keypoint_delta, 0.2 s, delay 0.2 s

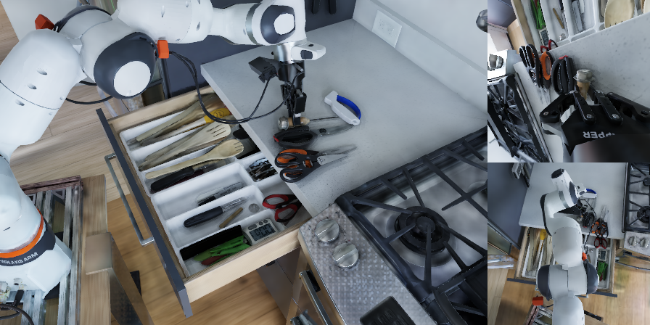R 140 774 835, 11 91 -39, -24 41 88, 27. Camera 798, 0 75 66, 100 0 0

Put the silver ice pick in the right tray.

R490458495493512525507490477
